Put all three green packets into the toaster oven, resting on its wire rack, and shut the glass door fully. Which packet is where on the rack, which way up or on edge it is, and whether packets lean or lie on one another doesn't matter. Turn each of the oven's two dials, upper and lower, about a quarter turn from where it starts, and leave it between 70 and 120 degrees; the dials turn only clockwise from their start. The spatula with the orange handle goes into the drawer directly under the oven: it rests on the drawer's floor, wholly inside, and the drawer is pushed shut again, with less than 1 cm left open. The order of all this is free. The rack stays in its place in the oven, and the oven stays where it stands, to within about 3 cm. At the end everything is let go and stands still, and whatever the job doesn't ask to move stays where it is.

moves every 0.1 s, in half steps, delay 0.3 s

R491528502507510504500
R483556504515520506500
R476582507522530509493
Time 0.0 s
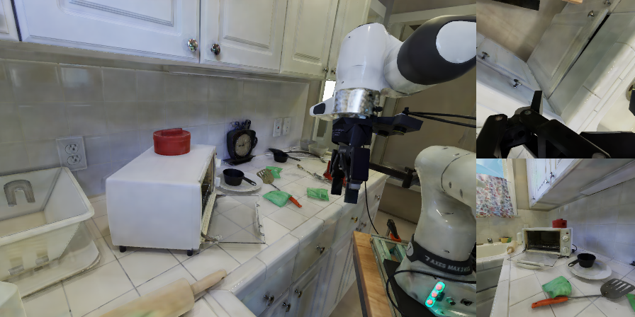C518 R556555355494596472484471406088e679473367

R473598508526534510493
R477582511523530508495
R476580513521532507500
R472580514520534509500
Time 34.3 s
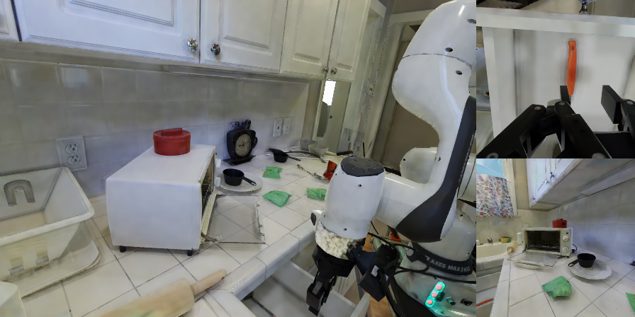C518 R552616348497600504431501428039e620462373

R509494514
R506494516
R503492513
R502492507
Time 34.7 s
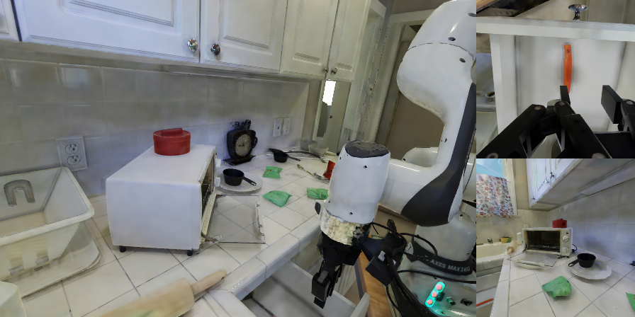C518 R554611347498600501431499428039e627461381

R501494502
R502496499
hold
hold
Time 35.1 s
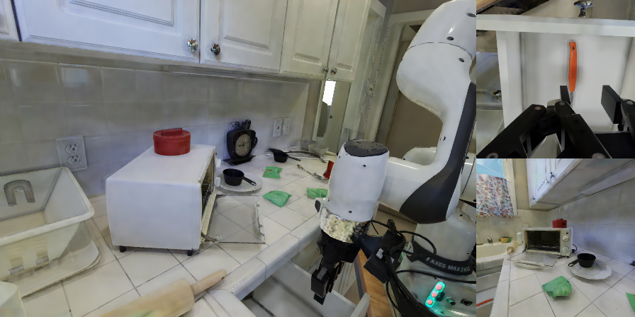C518 R554610349498600502429500429039e628462383

hold
hold
hold
hold
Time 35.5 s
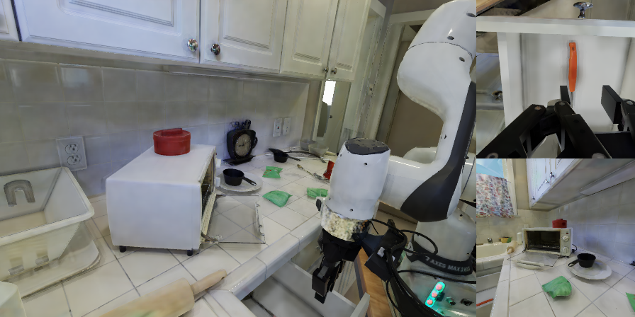C518 R555610349498600502429500429039e629462383

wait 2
R508506473503502503490
R519510447505502505490
R522510443505502505492
R525514430505502505486
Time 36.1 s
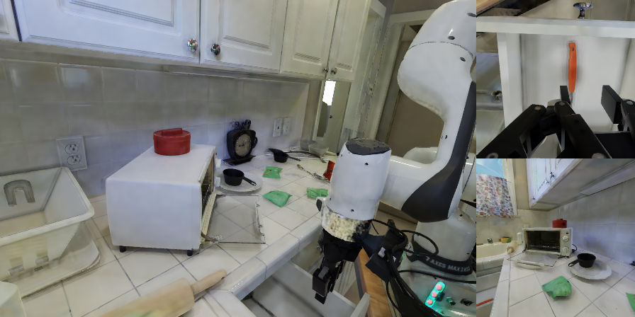C518 R555610349498600502429500429038e629461383

R525518422505502505486
R528520408504502507489
R519520428503500505500
R519528428504500507485
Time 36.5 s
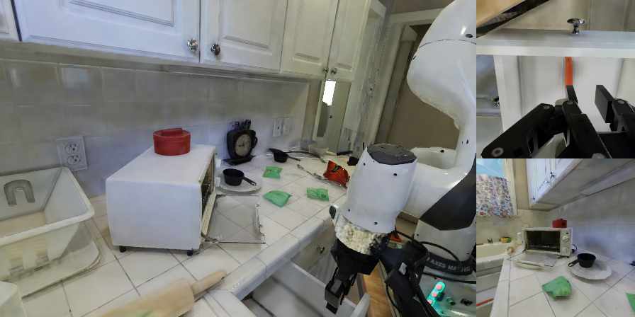C518 R558610341496600506428501430022e629461380

R516536426506502508485
R518542414508502510487
R514566423511500513500
R507588438513500513500
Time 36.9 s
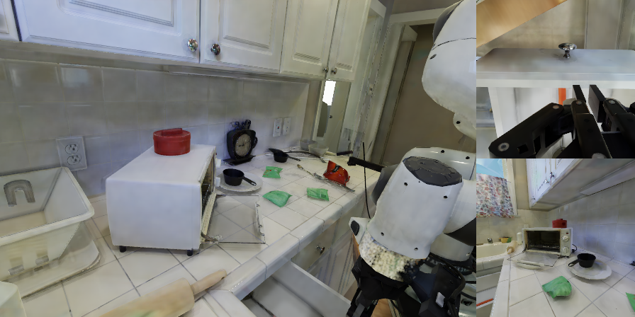C518 R563612331493599508428501431008e627461375

R501604453515500514500
R490614473516500512500
R479618487517500514500
R475602494514500511500
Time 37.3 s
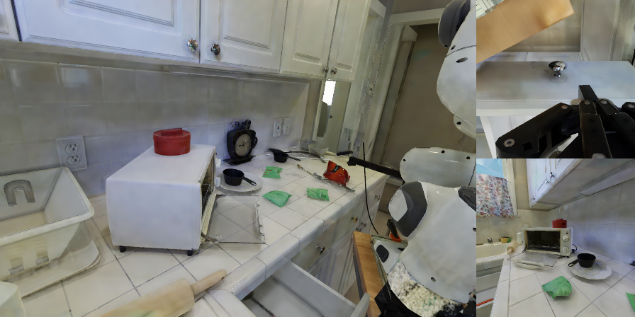C518 R566618323486598515427499432000e621462364

R460578513510500509500
R448554529509500506500
R434532544506498508500
R429520555506498508500
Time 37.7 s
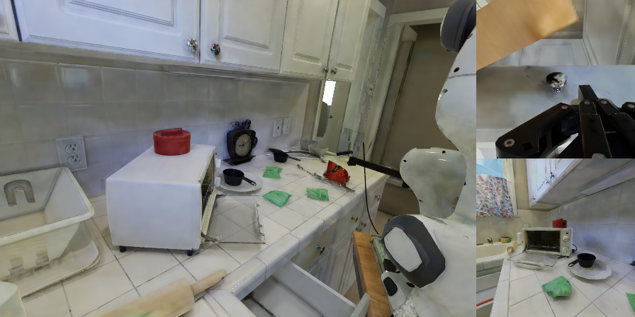C518 R565631323479595523427500432000e610468349

R442514546505498505500
R433510558508498508500
R427510563510498509500
R427510565510498509500
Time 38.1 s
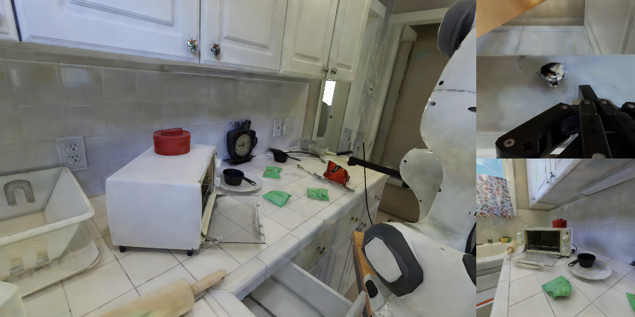C518 R558635330475593527427500432000e605472343

R422508570510500509500
R417508573510500509500
R419508571510500509500
R417508573510498509500
